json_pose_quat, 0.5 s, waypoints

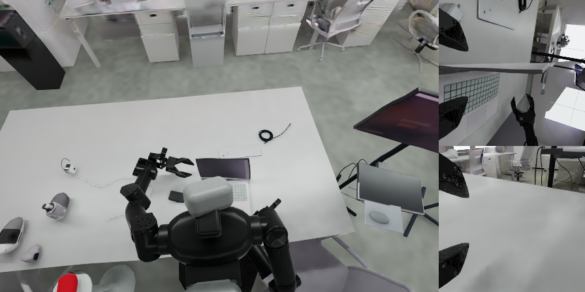R 193 -385 83, 51 -67 -54, -32 43 -84, 69. L 441 101 127, -25 -94 -25, -96 20 19, 70. Camera -107 -37 1415, 48 -3 -88, -9 -100 -2
{"right": {"position": [0.193, -0.385, 0.083], "rotation": [0.154, -0.280, 0.832, -0.454], "gripper": 0.069}, "left": {"position": [0.441, 0.101, 0.127], "rotation": [0.520, 0.542, -0.575, 0.324], "gripper": 0.070}}

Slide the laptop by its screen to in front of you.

{"right": {"position": [0.193, -0.385, 0.082], "rotation": [0.155, -0.280, 0.831, -0.454]}, "left": {"position": [0.443, 0.114, 0.131], "rotation": [0.519, 0.543, -0.575, 0.324]}}
